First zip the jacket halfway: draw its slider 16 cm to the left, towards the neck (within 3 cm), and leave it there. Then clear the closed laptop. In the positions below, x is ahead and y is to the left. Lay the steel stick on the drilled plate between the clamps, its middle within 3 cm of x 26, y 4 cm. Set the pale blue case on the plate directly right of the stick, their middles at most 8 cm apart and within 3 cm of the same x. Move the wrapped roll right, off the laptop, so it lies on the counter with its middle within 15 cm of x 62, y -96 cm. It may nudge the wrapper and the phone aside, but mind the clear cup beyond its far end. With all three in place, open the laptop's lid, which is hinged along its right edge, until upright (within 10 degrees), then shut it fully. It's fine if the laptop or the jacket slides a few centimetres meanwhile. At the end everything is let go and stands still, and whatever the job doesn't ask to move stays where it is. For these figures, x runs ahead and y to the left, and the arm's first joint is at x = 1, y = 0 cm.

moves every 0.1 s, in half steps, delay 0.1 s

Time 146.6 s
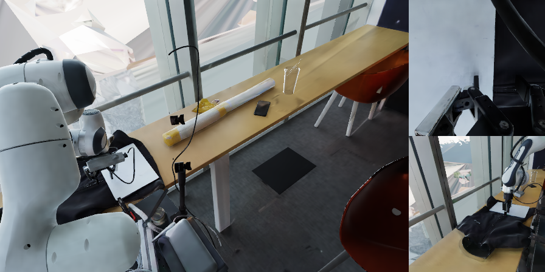C541 R373711423486598488419482444061e410558358

R497348518504500501511
R501324508502500500522
R504354501502502498513
R509356491501502496511
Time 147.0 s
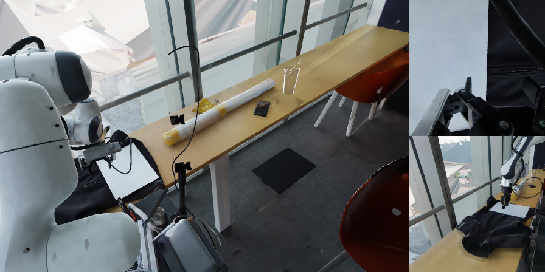C541 R371697427484598489420481443081e412552354

R512398486
R514428486501504496500
R514450488501504494500
R514464490501504494500
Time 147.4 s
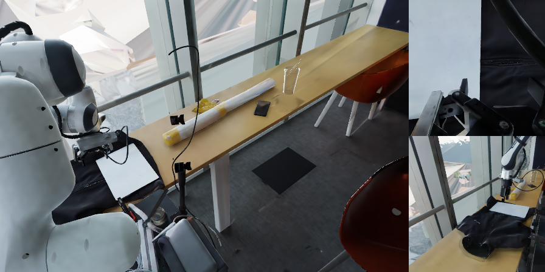C541 R371686427484598489421481442088e413546348

R511466492501504494500
R511464494501504494500
R509466495501504496500
R505472495
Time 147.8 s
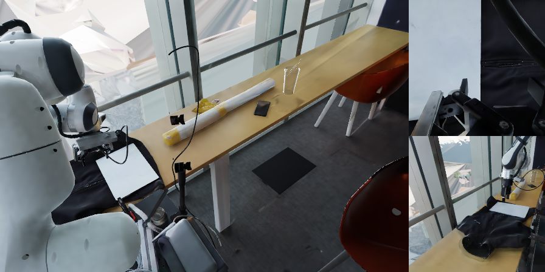C541 R372684426484598489420481444088e414545347

R503484496
R501496496
R500506498
R500508502
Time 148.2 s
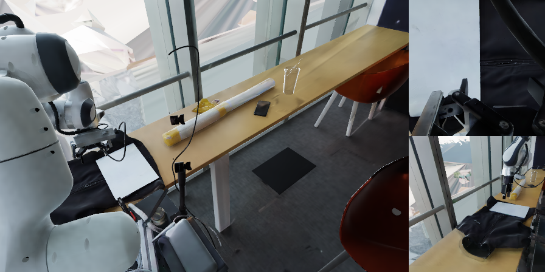C541 R373680425485598490419482444088e414542344

R499508504
R499506506
R497506508
R497506506
R497506508
R497504508
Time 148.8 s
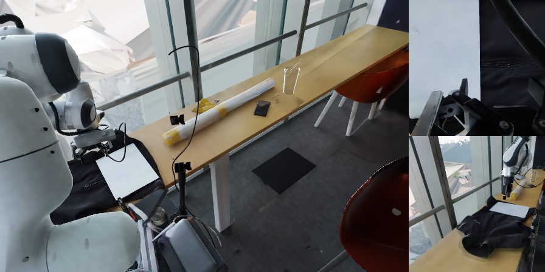C541 R373681424486598489419482444088e414542344

R497504508
R497502508
R497500508
R497500506
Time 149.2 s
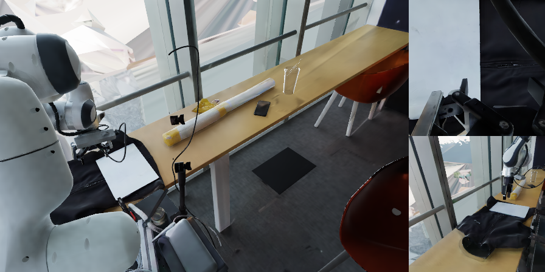C541 R373682425486598489419482445088e414543345

R499500504
hold
hold
hold
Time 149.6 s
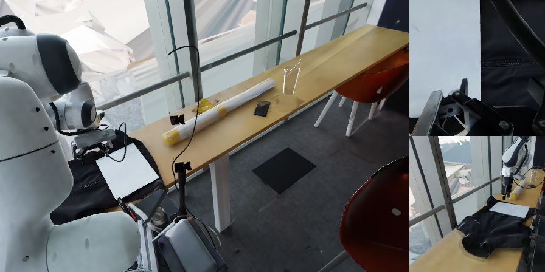C541 R373682425486598490419482444088e414543345

hold
hold
hold
hold
